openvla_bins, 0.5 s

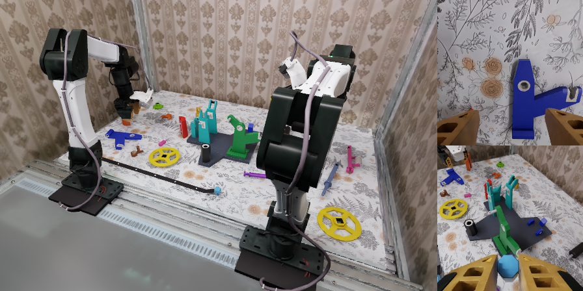R 164 -129 727, -54 -3 84, 78 -40 48, 15. L -345 -121 1035, 7 80 60, -15 60 -78, 56. Camera 598, 0 -82 -58

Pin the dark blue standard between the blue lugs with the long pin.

129 129 128 130 129 125 0 125 140 134 126 127 129 156
